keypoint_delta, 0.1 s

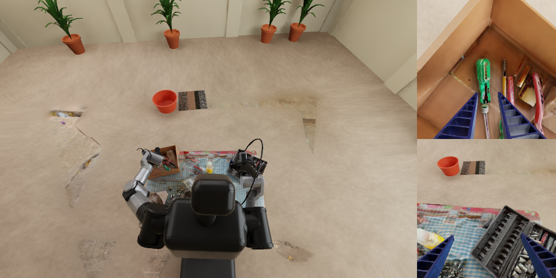R 219 1061 536, -11 57 82, 99 0 13, 103. L -436 1262 602, -29 90 32, 60 -9 79, 33. Camera 1308, 0 83 56, 100 0 0

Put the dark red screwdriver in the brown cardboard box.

L500500501503499503497500496
